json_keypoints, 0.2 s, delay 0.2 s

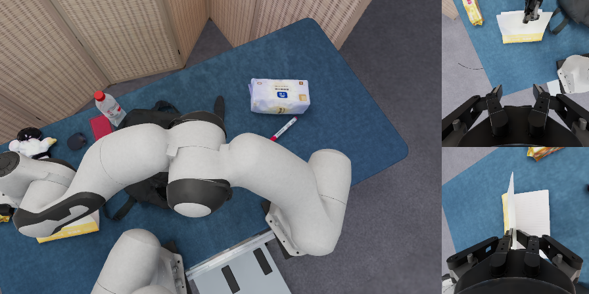R 277 473 111, -21 24 -95, 93 -24 -27, 9. L 81 566 310, 1 -3 -100, -23 -97 2, 60. Camera 26 0 1036, 26 -11 -96, -38 -92 0
{"right": {"points": [301.6, 444.4, 224.8, 263.3, 476.8, 114.9, 290.3, 469.8, 107.2]}, "left": {"points": [79.8, 568.7, 429.8, 72.1, 526.8, 310.7, 90.3, 604.4, 308.9]}}

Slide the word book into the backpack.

{"right": {"points": [277.9, 446.0, 299.4, 254.0, 474.1, 184.8, 273.0, 468.7, 181.2]}, "left": {"points": [79.8, 568.6, 429.7, 72.1, 526.6, 310.7, 90.3, 604.5, 308.9]}}
